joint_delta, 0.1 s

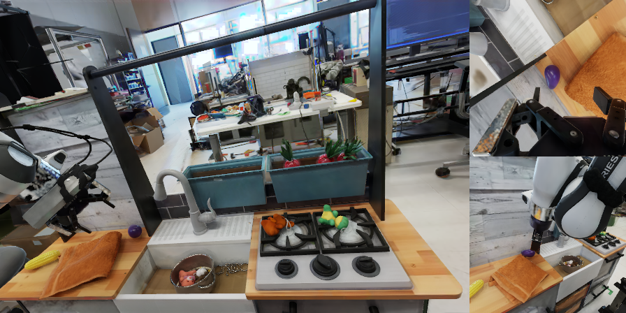R joints 37 54 -20 -104 -17 176 -11, 672 203 132, 41 -12 -90, -73 55 -41, 80. Camera 236 -333 443, 90 25 -37, 18 -96 -21

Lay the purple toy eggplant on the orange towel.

R471580521641512394489487
